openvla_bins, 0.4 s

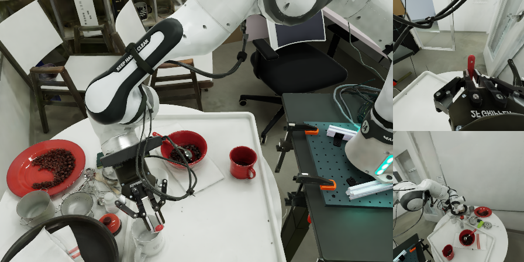R -91 210 688, 44 87 -23, -87 36 -32, 15. Camera 875, 0 -70 -71

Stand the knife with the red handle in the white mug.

124 136 146 128 128 127 1
